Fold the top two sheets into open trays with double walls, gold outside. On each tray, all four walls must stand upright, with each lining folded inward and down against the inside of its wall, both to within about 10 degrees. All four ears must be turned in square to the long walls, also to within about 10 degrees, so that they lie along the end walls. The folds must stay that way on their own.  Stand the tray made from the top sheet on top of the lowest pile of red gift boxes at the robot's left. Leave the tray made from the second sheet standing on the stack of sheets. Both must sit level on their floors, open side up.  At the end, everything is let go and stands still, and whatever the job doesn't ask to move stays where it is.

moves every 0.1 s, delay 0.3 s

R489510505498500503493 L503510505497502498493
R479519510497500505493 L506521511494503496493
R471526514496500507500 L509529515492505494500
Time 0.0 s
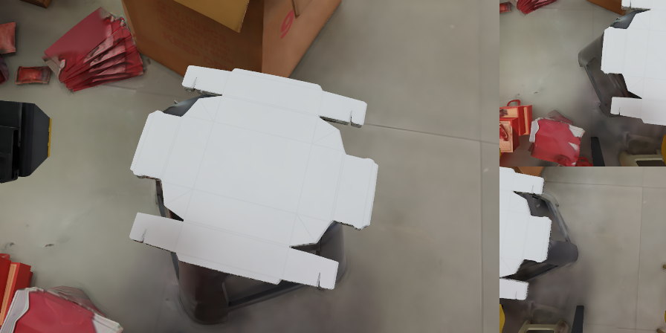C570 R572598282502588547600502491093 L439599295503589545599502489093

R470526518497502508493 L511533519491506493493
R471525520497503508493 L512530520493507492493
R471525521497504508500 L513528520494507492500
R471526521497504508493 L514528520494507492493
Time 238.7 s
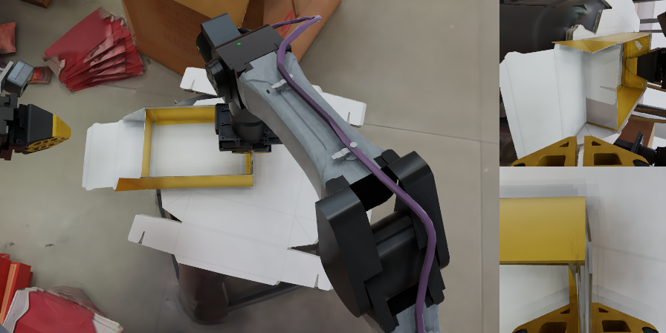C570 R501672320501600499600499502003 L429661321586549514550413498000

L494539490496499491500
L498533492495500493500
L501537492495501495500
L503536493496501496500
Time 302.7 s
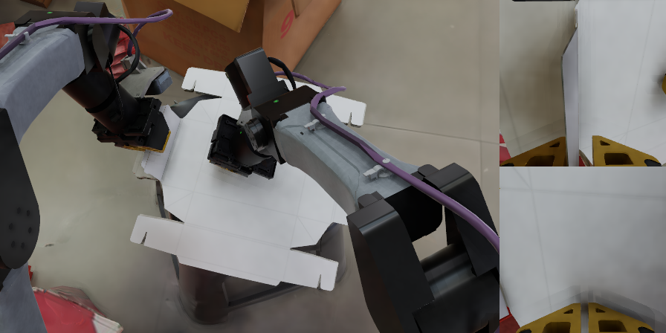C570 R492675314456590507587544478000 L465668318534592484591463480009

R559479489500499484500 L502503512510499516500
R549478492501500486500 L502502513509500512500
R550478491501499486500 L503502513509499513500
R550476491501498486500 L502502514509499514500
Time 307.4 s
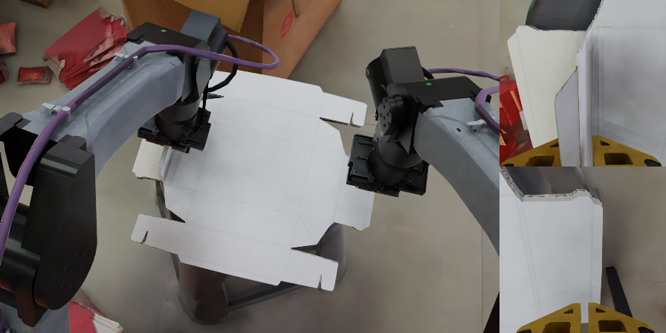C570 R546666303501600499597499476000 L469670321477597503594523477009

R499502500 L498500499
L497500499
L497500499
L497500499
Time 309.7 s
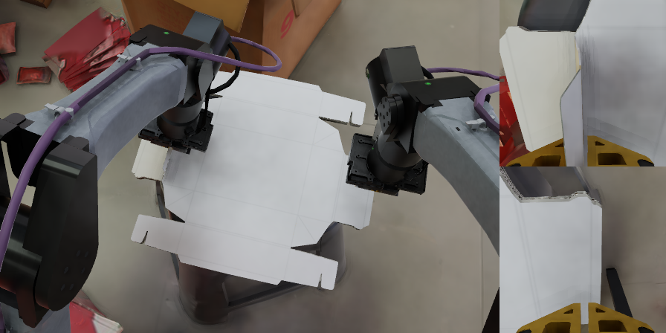C570 R546666303500600500597499476000 L470670321478597503595522477003

R501504498 L468483507
R500505497 L460483508
R500504497 L463484507
R500510496 L475485504
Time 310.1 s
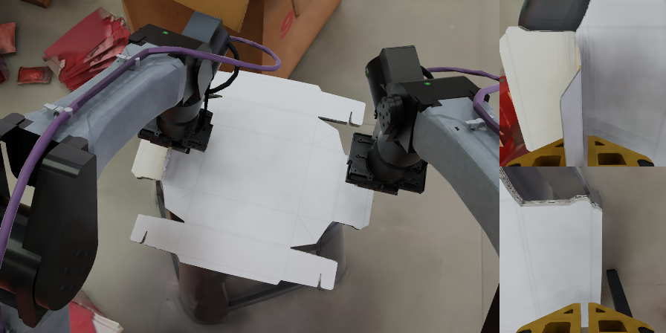C570 R546667304500600500597500476000 L468670321479598503595522476003

R501515496 L493487501
R501520495 L503488499500503498497
R501520495 L506488499500503497497
R501515496 L506488499500503497497
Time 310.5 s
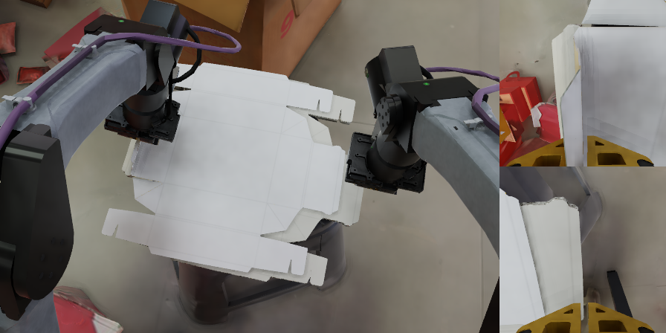C570 R546668304500600501597500476000 L457669324475597502595525480003

R500511497 L506488499500503497497
R500511497 L506489499500503497497
R501512496 L506491500500502497497
R501513495 L506494502500501497497
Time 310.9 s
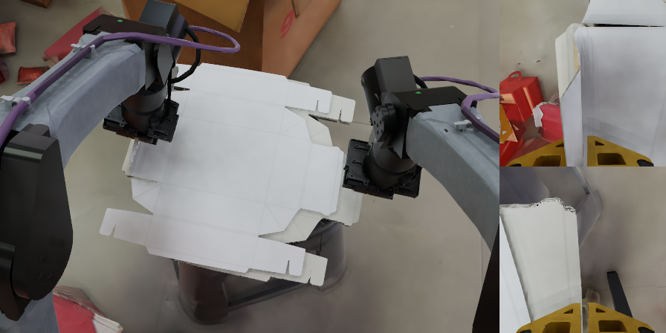C570 R546673304500600500597500476000 L457668324475597502594525479003

R501513495 L506497502500501497497
R501509495 L505498504
R501507495 L504499503
R501505494 L503500503
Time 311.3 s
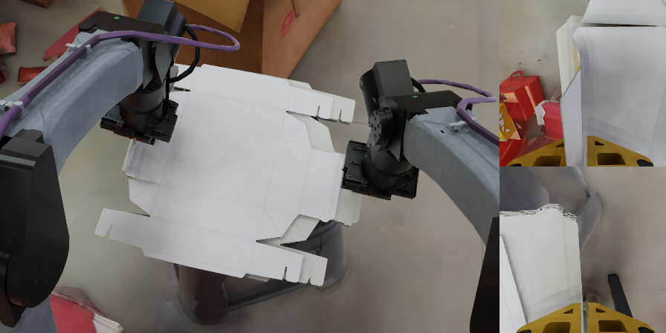C570 R546675304500600500597500476000 L457666323475597502594524477003

R501504494 L501501502
R501504493 L501501502
R501504494 L500501502
R501503494 L500501502
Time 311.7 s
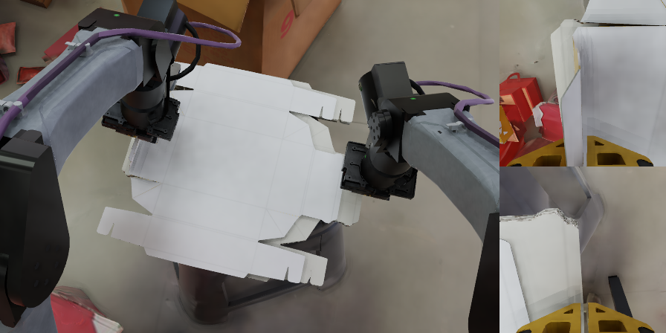C570 R546676304500600501597500476000 L458666323477597502594523476003

R500502497 L500501502
R500501497
R500501497
R500501497
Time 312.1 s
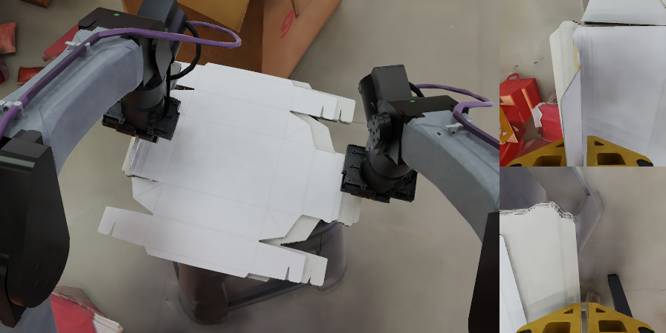C570 R546677303500600500597500476000 L458665324478597503595522476003

R500501498
R501501497
R501501498
R500501497
R500501497
R500501497
R501501498
R501501498
R500501497
R500501497
R500501497
R501501497
R500501497
R500501498
R500501497
R501501497 L491501502
R500501498 L484501504
R500501498 L474501509500503500497
R500501497 L466501514500506500498
R500501497 L472501521500513500498
R501501498 L484502526500520500498
R501501497 L496504528499526500498
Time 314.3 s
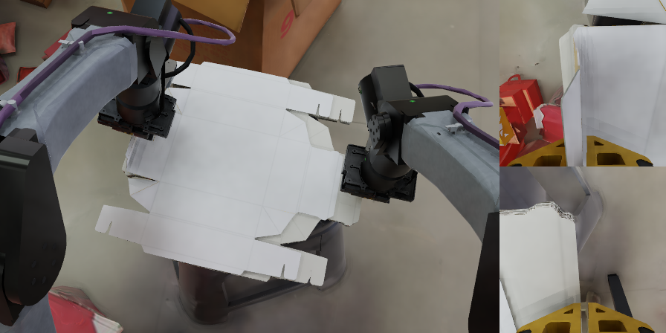C570 R546677303500600500597500476000 L454665325478597503595522476003

R500501498 L502505527498528501498
R500501498 L503506525498529501498
R500501497 L505505523498529500498
R500501498 L506505522497529500498
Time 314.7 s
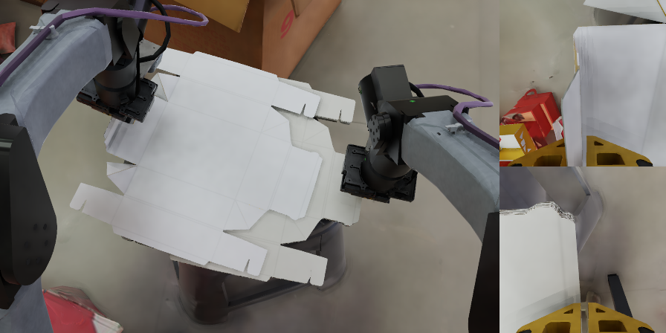C570 R546677303500600500597500476000 L450664334479597508589523461002

R500501498 L508505522497529499498
R500501498 L512506520497529499498
R501501498 L515507516496529499498
R500501498 L520508513496530499498
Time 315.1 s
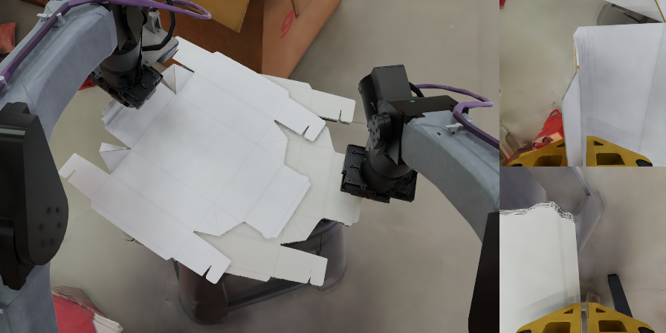C570 R546677303500600500597500476000 L451664342480597514577525441002

R500501497 L524508511496530499498
R500501497 L526508508496530499498
R501501497 L527508508496530499498
R501501497 L528509506496529499498
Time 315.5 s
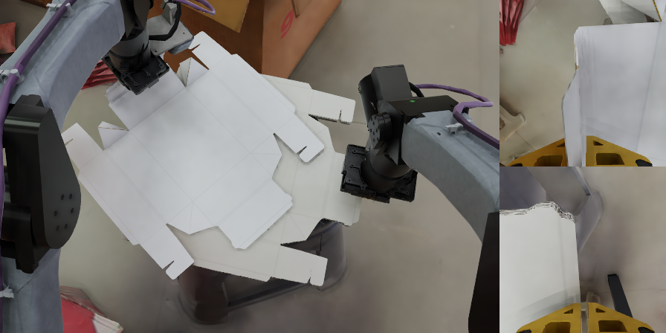C570 R546677303500600500597500476000 L455664348484597519560525424002

R500501498 L529510504495529499498
R500501497 L530511502495529499498
R500501497 L531511500495530499498
R500489498 L531514496494530499498
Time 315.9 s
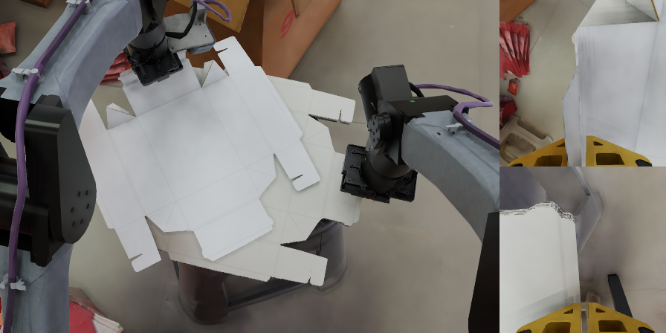C570 R546677303500600500597500476000 L462663353488596524538526411002

R500477497 L532517494494530499498
R500467497 L524519493493522498498
R501456498 L517522491493515498498
R485458503502498503500 L511524491493510498498
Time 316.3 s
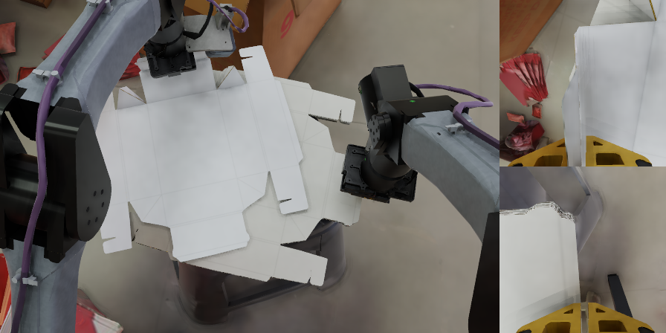C570 R546677303501600500597499476000 L470662355493596527515528405002

R469464504504495504500 L509525490493507498498
R461475501503494505500 L508526488492507498498
R452480499502493507500 L508526488492506498498
R451481501502494508500 L508526488492506498498
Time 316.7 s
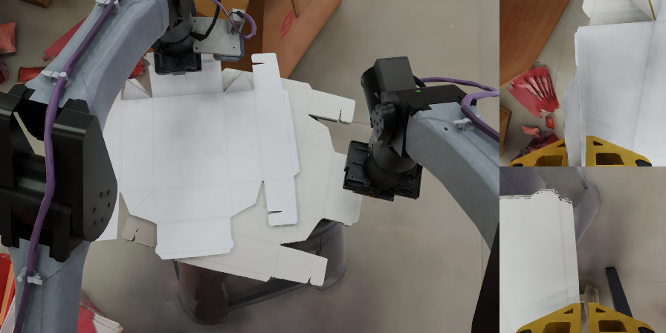C570 R545671303501600498597499477000 L472662356495596528507528404002

R455482503502496508500 L507526488492505498498
R453485503502496508500 L507526488492505498498
R452488501501496507500 L507526488492505498498
R453491501500495507500 L507525488492505498498
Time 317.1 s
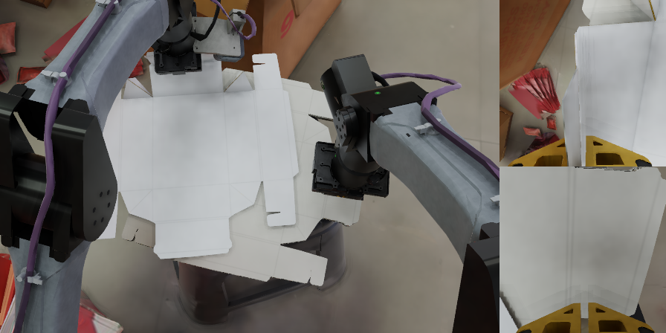C570 R530669302496600499599504486000 L472662356496596528506528404002

R452493501500495507500 L507525487492504498498
R452493502500495507500 L506524487492503498498
R453493502500496507500 L505522487492502499498
R451492502500495508500 L505520486492502499498
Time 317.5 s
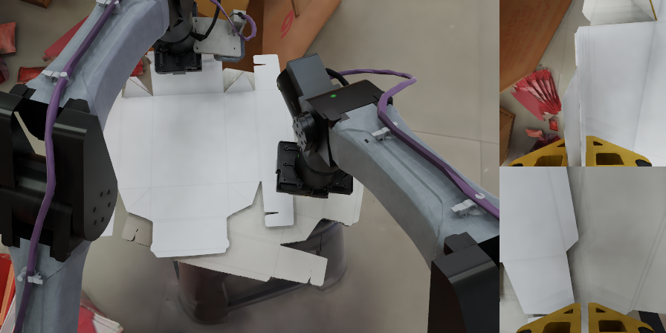C570 R517668302490600500599510493000 L473663356497596528504529404002

R452492502500495508500 L504519485492502499498
R455492502500495508500 L504518485492501499498
R466492502500497506500 L504517484492501499498
R479500502500499505500 L503516484492501499498
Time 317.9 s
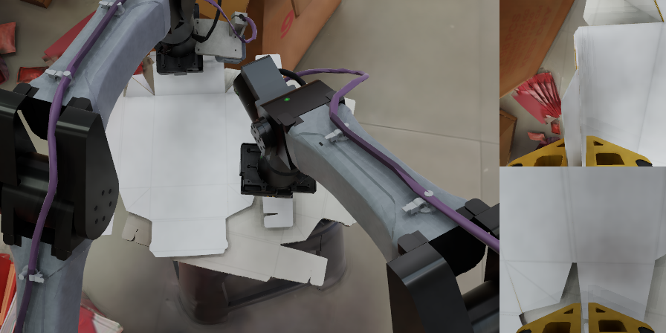C570 R503668302485599499599515499000 L473664357497596529503529404002

R488506503500500503500 L503516484492501499498
R491507504501500503500 L503515484492501500498
R492509503 L503515484491501500498
R493510503 L503515484491501500498
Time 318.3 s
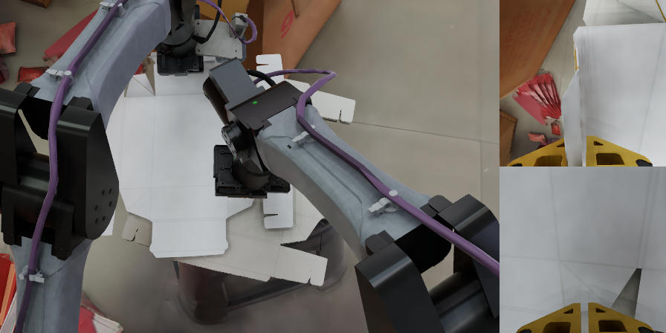C570 R497669301483598498598517502000 L473665357498596529503529404002

R493508502 L503514484491501500498
R493508502 L503514484492501500498
R494507501 L503514484492501500498
R494508502 L503514484491501500498
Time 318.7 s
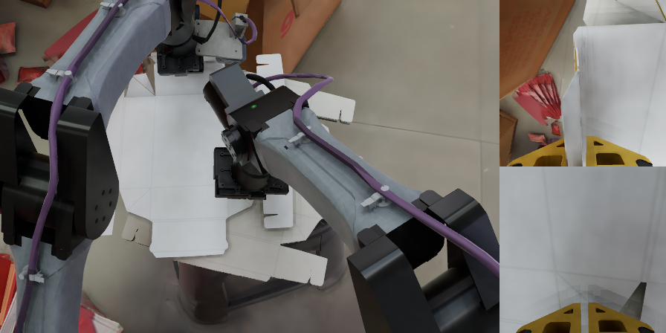C570 R496672302482598498598518502000 L473665357498596529503529404002

R494508501 L503514484491501500498
R494509501 L503514484492501500498
R494509501 L502514483491501500498
R494508501 L502514483491501500498
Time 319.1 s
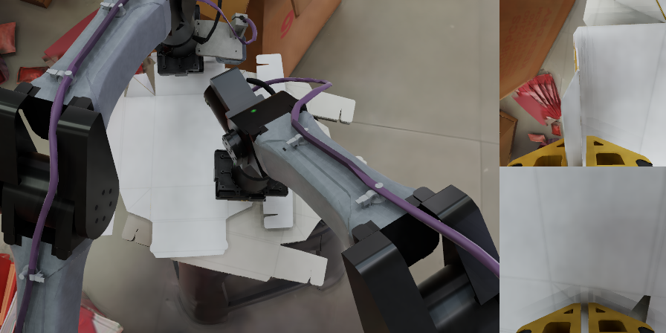C570 R496674302482598499598518502000 L473665357498596529503529404002

R494508502 L502514483491500500498
R495508502 L502514483491500500498
R495508501 L502514483491500500498
R495507502 L502514483491500500498
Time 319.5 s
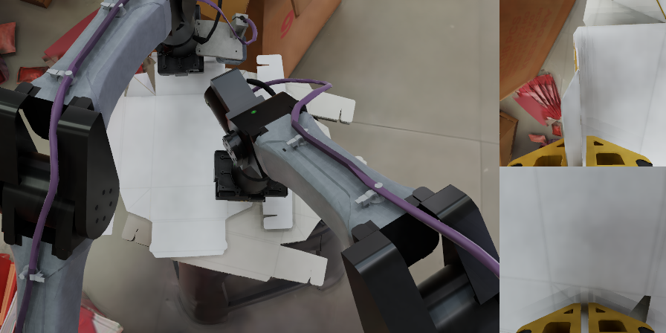C570 R496674302482598499598518502000 L474665357498596529503529404002

R495507501 L502514483491500500498
R495506501 L502514483491500500498
R495501501 L501511486491500500498
R495496501 L501507488491500500498
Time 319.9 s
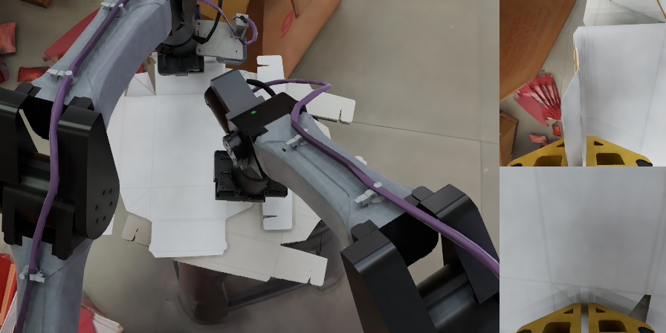C570 R496675302481598499598519502000 L474665357498596529503529404002

R495493501 L501504491491500500498
R495489502 L500501493492500500498
R495488502 L499500492493499500498
R495487503 L498500491495499500498
R494487503 L498500489496499500498
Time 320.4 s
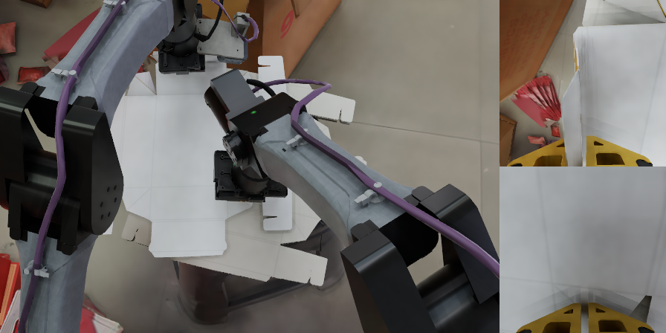C570 R496675302481598498598519502000 L474665358498596526502526404002

R494487503 L499501488496499500498
R494487503 L499503486496499500498
R495488503 L500504484496499500498
R495489503 L500504482495498500498
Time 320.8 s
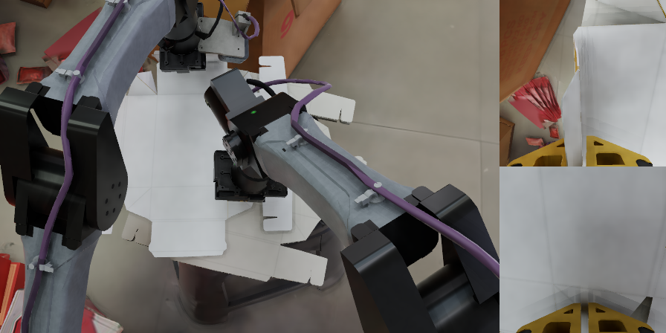C570 R496674302481598498598519502000 L475665358499597525501525403002

R496490502 L500505480495498501498
R497492500 L500505479494498501498
R499495498 L499505477494498501498
R500496499 L498504477493497501497
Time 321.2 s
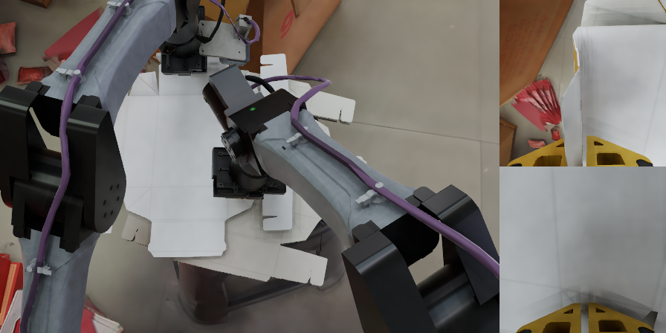C570 R495673303480598500598520502000 L475667358500596527500527404003

R500497499 L497504477493497501497
R499497500 L495501480493497501497
R499497501 L494497483494497501497
R499497501 L493494484495497501497
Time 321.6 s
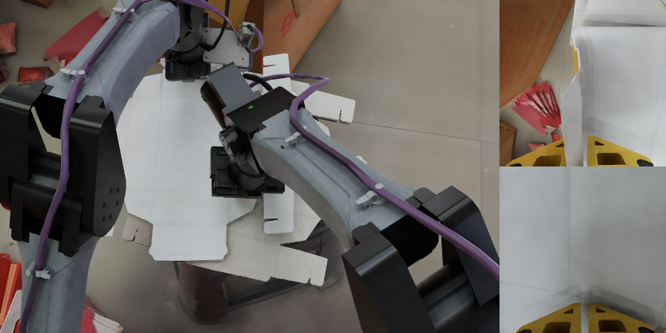C570 R495672303481598499598519502000 L477670356500596527500527404003

R499497501 L493494485495497501497
R499497501 L493493485495497501497
R499497501 L493493485495497501497
R499497501 L493493485495497501497
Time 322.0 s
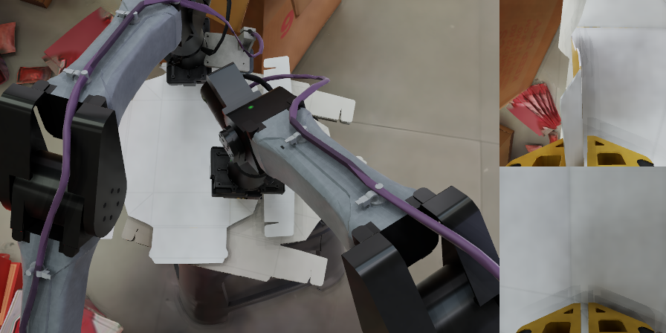C570 R495672302481598498598519502000 L477671356500597526500526403003

R499497501 L494493485495497501497
R499497501 L494493485495497501497
R500497501 L494493485495497501497
R500497501 L494493485495497501497
R500497501 L493493485495497502497
R500498501 L493493485495497502497
L494493485495497501497
L494493485495497501497
L494493485495497501497
L494493485495497501497
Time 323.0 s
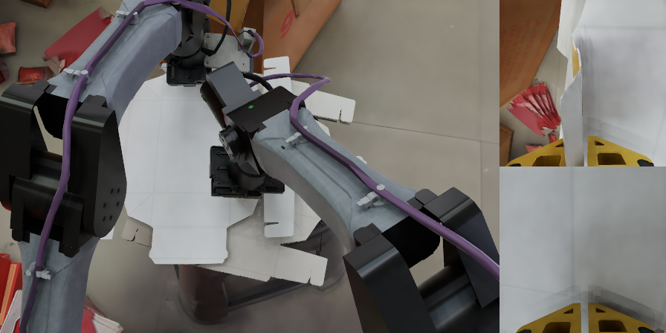C570 R495672303480598499598520502000 L477671356500597526500526403003

R501504501 L495493487495497501497
R502507502 L496494490495497501497
R502510502 L497494491495497501497
R503513501 L497494493495497501497
R503513501 L498494496496497501497
R504516500 L499494501498497501497
R504518498 L500495503499497501497
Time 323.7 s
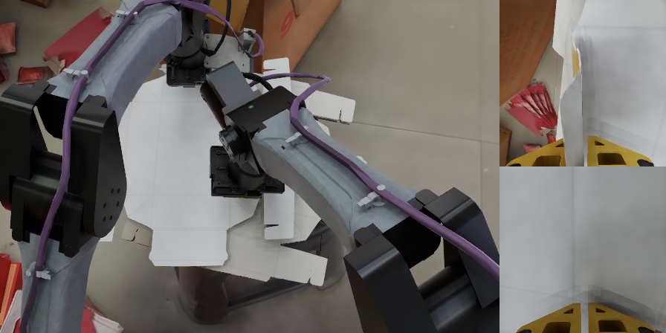C570 R495672303480598499598520502000 L477671354500597524500524403003

R504519498 L500495503499497501497
R504520497 L500495503500497501497
R504518498 L500495503500497501497
R504518497 L500495503501497500497
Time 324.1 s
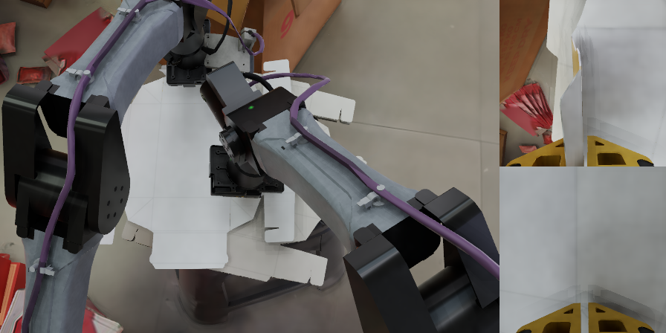C570 R494672303480598500598520503000 L477671354499598521500521402003

R504518497 L500495503501497500497
R505518496 L500495503501497500497
R505518496 L500495503
R504516496 L500495503
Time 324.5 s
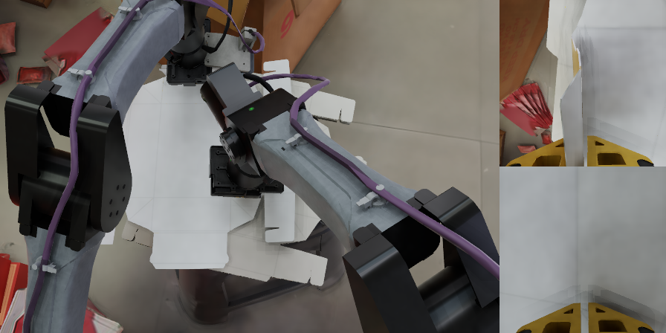C570 R494672303479598500598521503000 L477671354499598521500521402003

R502512499 L500495503
R502510499 L499495503
R503509499 L499496503
R503509499 L499496503
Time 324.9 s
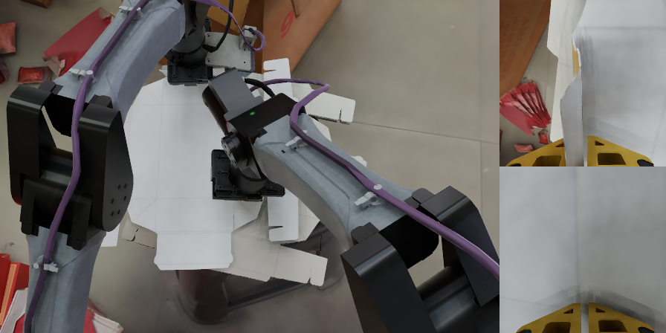C570 R494674303479598500598521503000 L477671354499598520502520402003

R503508498 L499496503
R503508498 L499496503
R503508498 L499497503
R503508498 L499497503
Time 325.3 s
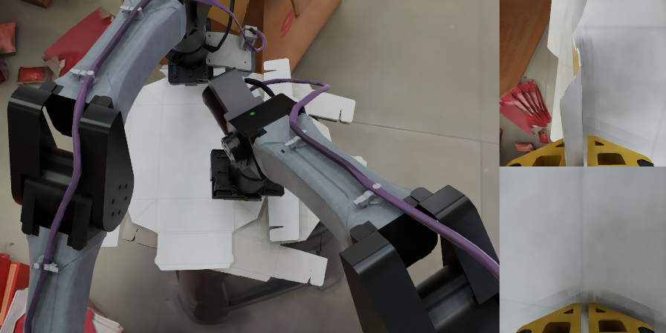C570 R494674303479598500598521503000 L477671354498598520502520402003

R503508498 L499497503
R503508498 L499497503
R504508498 L499497503
R504508498 L500497503
R503508498 L499497503
R503508498 L499498502
R504508499 L499498502
R504508498 L500498501
R503508498 L501498501
R503508498
R503508498
R503508498 L501495503503499500523
R504508499 L502492504505499500523
R504508498 L501489505509500501529
R504508498 L500487504512501502513
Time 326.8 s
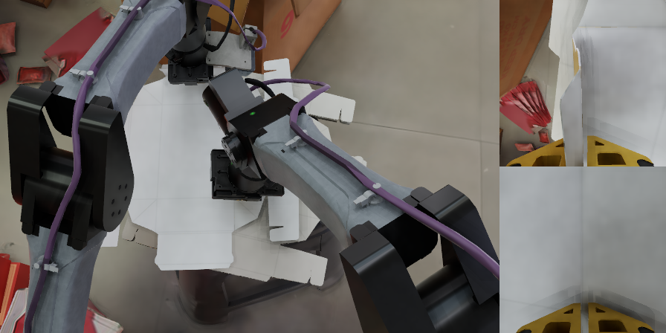C570 R494674303479598500598521503000 L477670354498598520502520402008

R504508498 L500483503515501502519
R504508498 L502475509519501502512
R504508498 L504472513522501502507
R504508498 L504473515523501502500
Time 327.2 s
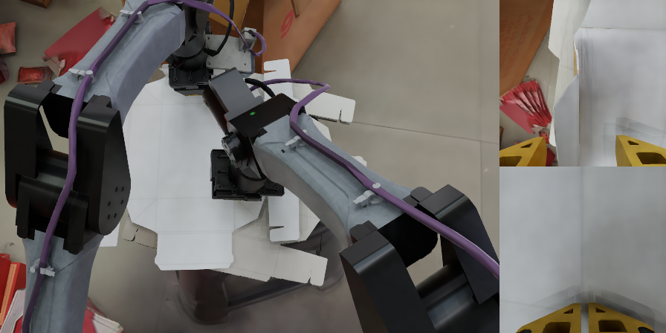C570 R494674303478598500598522503000 L476672354498597524504524403043

R504508498 L503476514522501502500
R504508498 L502478514522501502500
R504508498 L501479518518501502500
R503508498 L501479521514501502500
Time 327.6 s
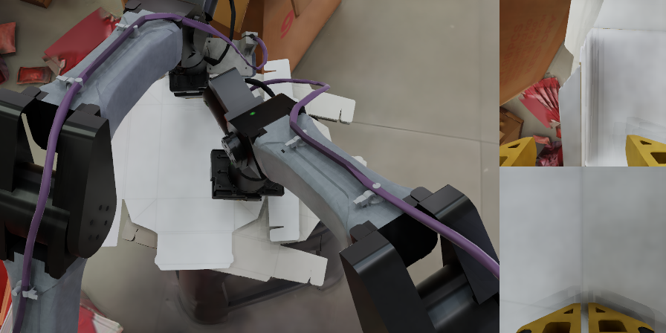C570 R494674303478598500598522503000 L477669355498592539503539408049

R503508498 L501479524510502502500
R504508498 L500482524508502502500
R504508498 L499488524506502503500
R504508498 L497502519502502504500
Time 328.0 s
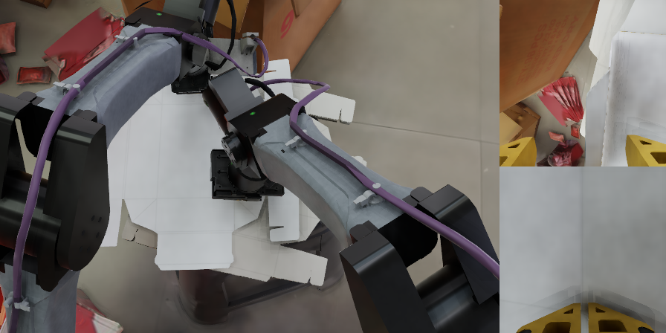C570 R494674303478598500598522503000 L478666358498587548504548413049

R504507498 L496511510499502505500
R504506498 L494515506498502505500
R504506498 L493514505497502505500
R504506498 L493513507497502505500
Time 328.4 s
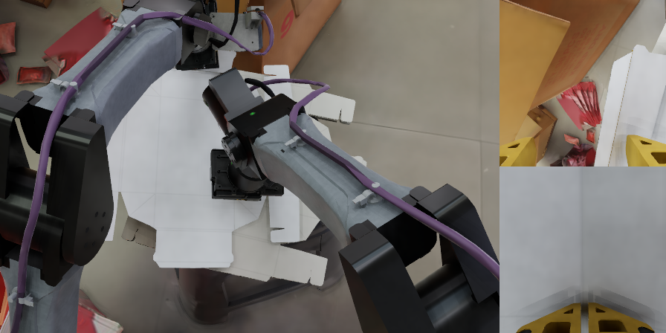C570 R494675303478598500598522503000 L480661366500584555506555417049

R504507498 L492514508498502505500
R504507498 L492515507498503505500
R504506498 L492516506497503505500
R504507498 L492515504497503505500
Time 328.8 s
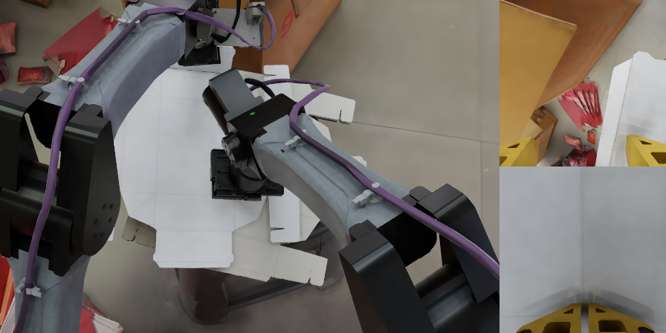C570 R494675303478598500598522503000 L480661368500584555506555416050

R504507498 L493514501497502505500
R504506498 L493514498497502505500
R504507498 L493513498497502505500
R504507498 L493514498497502505500
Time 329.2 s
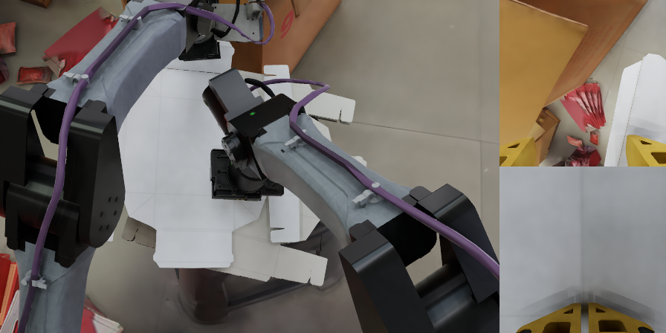C570 R494675303478598500598522503000 L480662370500583555506555417050

R504507498 L493514498497503505500
R504506498 L494512498497502504500
R504507498 L494509498498501503500
R504506498 L496504498
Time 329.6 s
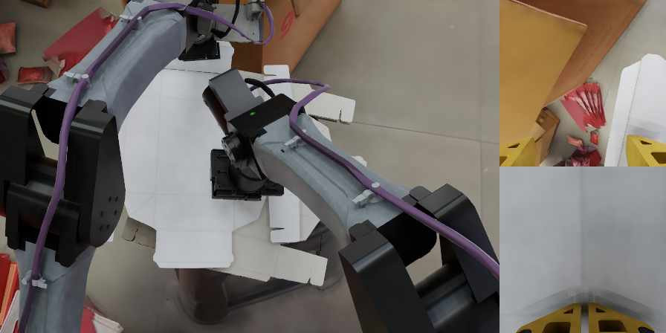C570 R494675303478598500598522503000 L480663370500584555504555416050

R504507498
R504507498
R504506498
R504507498
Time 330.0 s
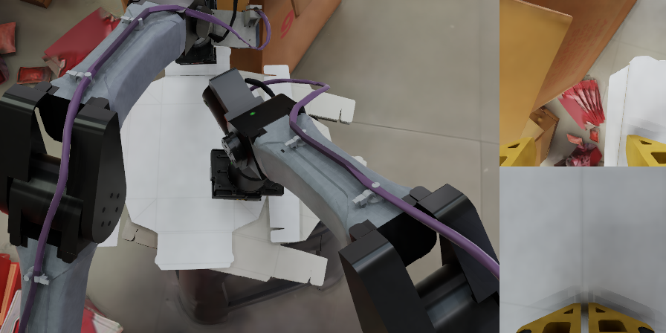C570 R494675303478598500598522503000 L479665370498585553502553415050

R504506498 L500504500
R504507498498501498500 L500507502
R504506498 L500511503
R504506498 L500515505
R504507498 L500515505
R504507498 L500514506
R504506498 L501511507
